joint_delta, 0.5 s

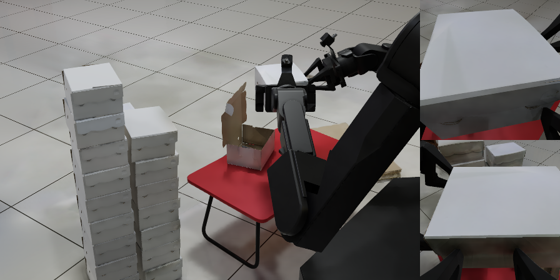R joints -20 41 37 -115 -47 3 34, 416 -102 299, 62 69 -38, 74 -67 -1, 45. L joints 21 -20 -38 108 33 -5 -42, 426 -11 286, 58 -73 -37, -78 -63 1, 100. Camera -272 1057 871, 58 -65 -49, -75 -66 -1

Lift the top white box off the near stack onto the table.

R565563459543495547401499 L511575454419448470545499
